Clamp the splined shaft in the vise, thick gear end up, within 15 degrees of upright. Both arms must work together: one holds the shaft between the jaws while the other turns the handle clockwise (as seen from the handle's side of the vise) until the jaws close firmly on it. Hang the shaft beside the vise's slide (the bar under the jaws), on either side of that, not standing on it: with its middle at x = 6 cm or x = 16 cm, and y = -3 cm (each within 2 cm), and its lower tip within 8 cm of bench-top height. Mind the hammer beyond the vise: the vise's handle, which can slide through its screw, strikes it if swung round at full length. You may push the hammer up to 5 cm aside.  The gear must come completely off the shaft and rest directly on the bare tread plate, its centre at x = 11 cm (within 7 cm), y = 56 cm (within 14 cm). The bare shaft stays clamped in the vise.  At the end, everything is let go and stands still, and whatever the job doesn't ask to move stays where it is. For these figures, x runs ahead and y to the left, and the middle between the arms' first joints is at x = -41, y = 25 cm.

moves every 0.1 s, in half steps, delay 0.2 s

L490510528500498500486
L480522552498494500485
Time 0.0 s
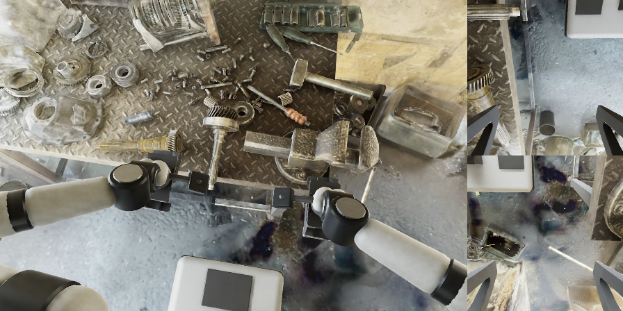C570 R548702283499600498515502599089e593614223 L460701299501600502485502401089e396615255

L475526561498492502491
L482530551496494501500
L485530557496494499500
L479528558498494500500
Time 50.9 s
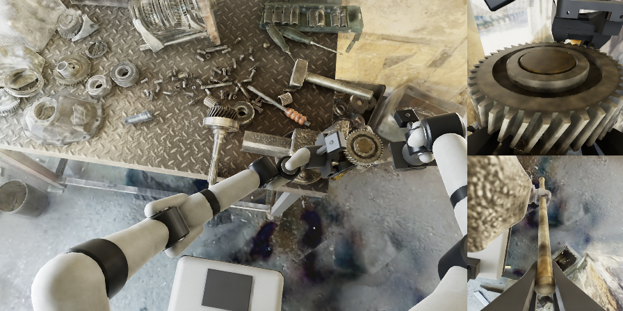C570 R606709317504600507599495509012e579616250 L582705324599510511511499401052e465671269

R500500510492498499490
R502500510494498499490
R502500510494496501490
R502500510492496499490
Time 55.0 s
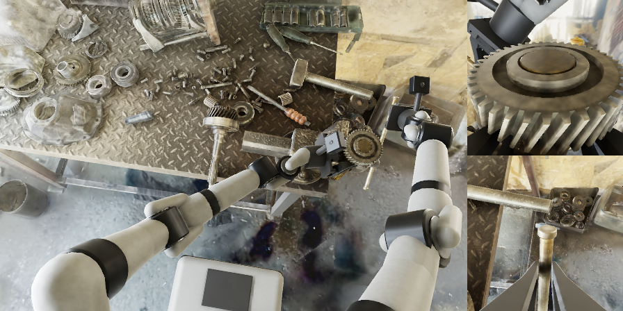C570 R612714359499573568599508492012e571636261 L581705324599510511511499401052e465671269

R487576453484498502490 L504500499
R485576454484498504490 L504504499
R485572456484498504490 L504500499
R485570458484498504490 L504500499
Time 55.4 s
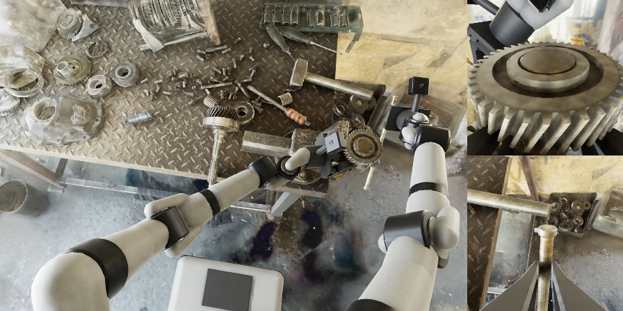C570 R612715359500573569599507492012e571637260 L581705324599510511511499401052e465671269

R485570458484498504490 L504500499
R485570456484498504490 L504500499
R485572456483498505490 L504498499
R485570458484498504490 L504498499
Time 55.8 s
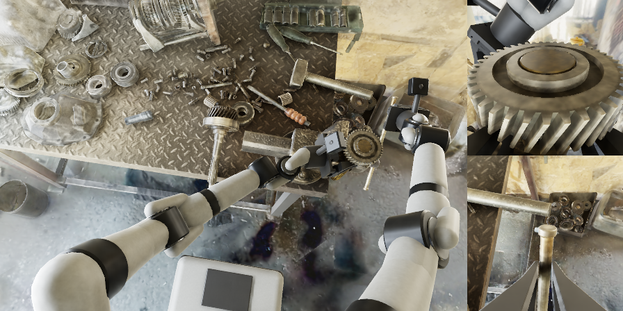C570 R612715359500572569599507492012e571637260 L581705324599510511511499401052e465671269

R483570456484498504490e504526489
R485572456483498505490 L504502499
R489572455482498503490 L504504499
R483570456484498502490 L504502499
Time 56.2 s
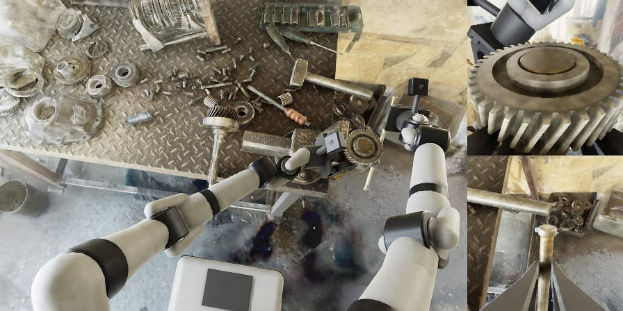C570 R612715359500572569599508492012e571637260 L581705324599510511511499401052e465671269

R485574454483498505490 L504498499
R487568457484498504490 L504498499
R485568458484498504490 L504500499
R485570456484498502490 L504502499
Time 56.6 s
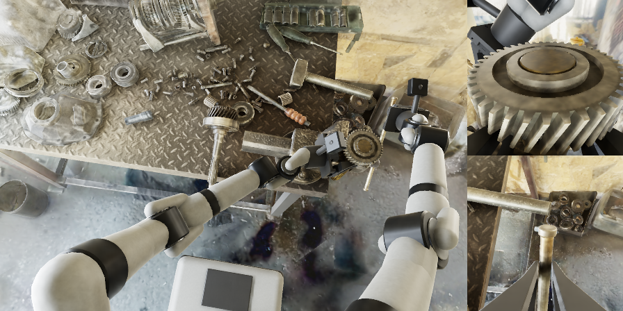C570 R612715360500572569599508492012e571637260 L581705324599510511511499401052e465671269

R485568456484498504490
R487568457484498502490 L504500499
R485566458484498504490 L504500499
R485566458484498504490 L504498499
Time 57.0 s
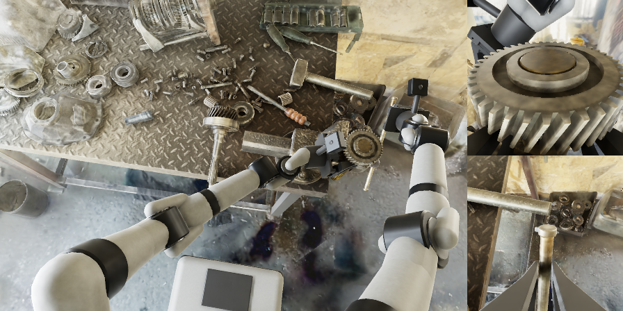C570 R611716359500573569599508492012e571637260 L581705324599510511511499401052e465671269

R485566458484498504490 L504500499
R486566460484498504490 L504500499
R487566457484498504490 L504500499
R485568458484498504490 L504500499
R500500500500500500490 L504500499
L504500499
R496518490 L504500499
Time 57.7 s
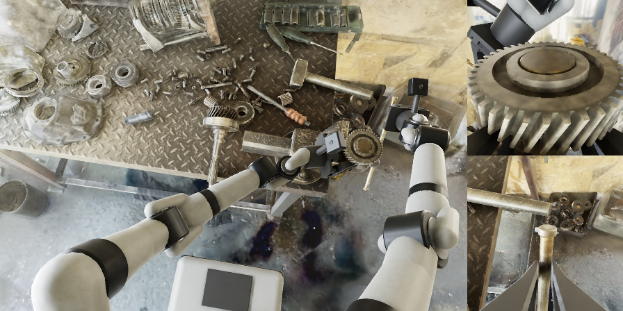C570 R612715360500572569599508492012e571637261 L581705324599510511511499401052e465671269

R494546473488500502490 L504500499
R490562463486498502490 L504498499
R490564461484498502490 L504498499
R492564463484498502490 L504500499
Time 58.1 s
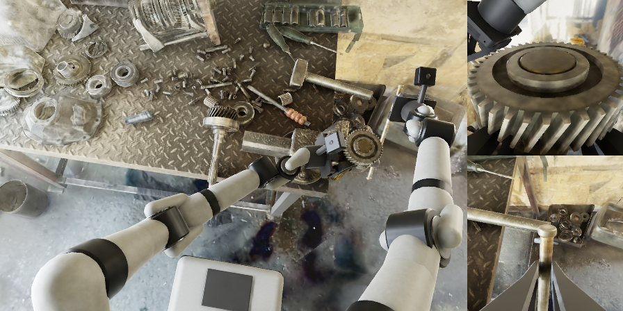C570 R613708364501568573599507492012e571635261 L581705324599510511511499401052e465671269

R493562465486498502490 L504502499
R490566463484498502490
R490566461484498502490 L504500499
R490568461484498502490 L504500499
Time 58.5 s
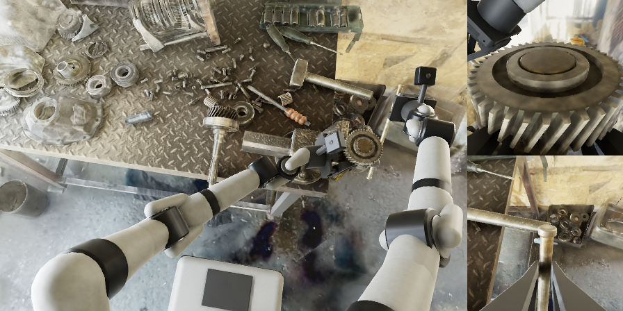C570 R613708364501568574599507492012e571635261 L581705324599510511511499401052e465671269

R490566461484500504490 L504500499
R490564461486498504490 L504500499
R490564461486498504490 L504498499
R492564463484498502490 L504498499
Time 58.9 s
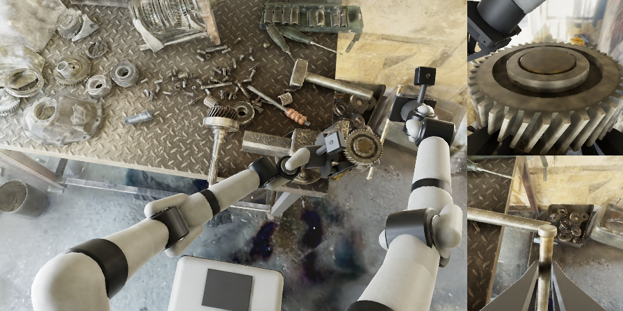C570 R613708364502568573599507492012e571635261 L581705324599510511511499401052e465671269

R491562465484500502490 L504500499
R490564463484498502490
R492566461484500504490 L504500499
R490564461486498504490 L504498499
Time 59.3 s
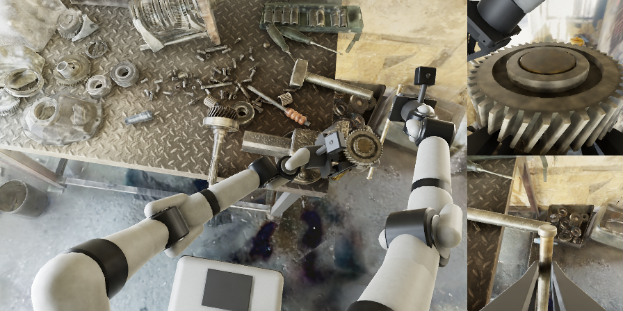C570 R613708364502568573599507492012e571635261 L581705324599510511511499401052e465671269

R490566461484498502490 L504500499
R492564461484498502490
R490564463484498502490 L504500499
R490564463486498504490 L504498499
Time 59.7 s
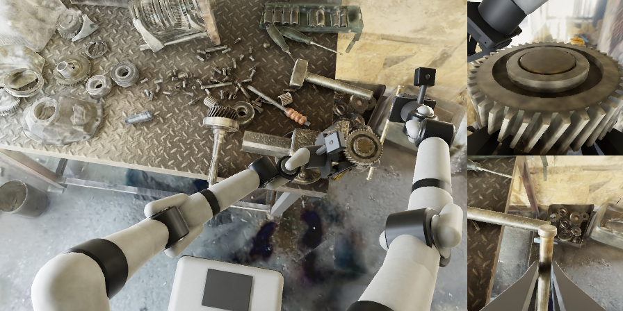C570 R613708364502568573599507492012e571635261 L581705324599510511511499401052e465671269

R490564463484498504490 L504498499
R490564463486498504490 L504500499500500500539
R490566461484498502490 L504502499500500502539
R487582441484498502490 L490498498500500500534
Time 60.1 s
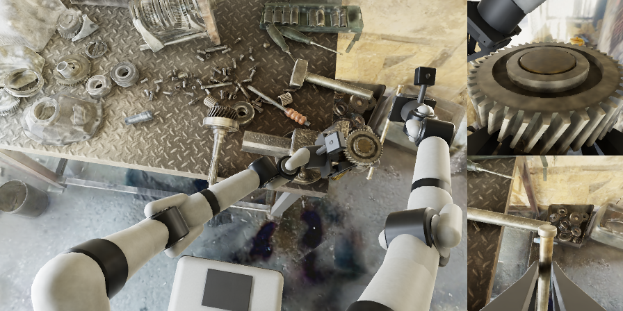C570 R613707364501568574599507492012e571635261 L582705324599510511511499401054e465671269

R484596424484500504490 L468504501500498502514
R483604414484500504490 L447510500
R486602411486500504490 L437516500
R486602411486498502490 L425510497
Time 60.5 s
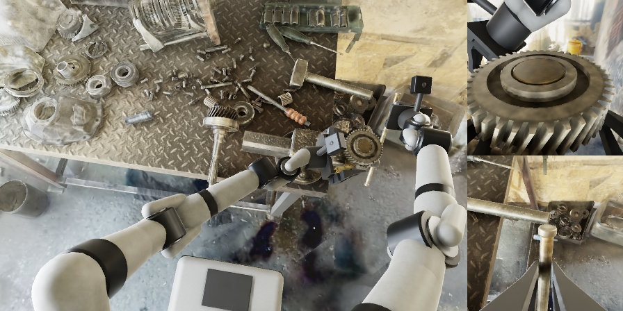C570 R611713358502568573599506491012e574635257 L579703322599509510510498401088e460672269

R486604411482498503490 L423504498501498506500
R487598419483500505490 L431502501501498506500
R490586433483500505490 L443500501501496508500
R491576443483500505490 L457498495501496506500
